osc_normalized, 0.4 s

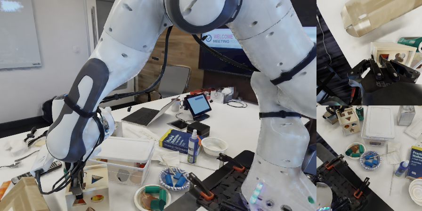R 446 391 130, 0 0 -100, 90 -43 0, 24. Camera -105 556 632, 69 -65 -33, -68 -74 3

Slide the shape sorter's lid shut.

[-0.003, -0.049, 0.000, 0.009, -0.006, 0.141, 0.99]
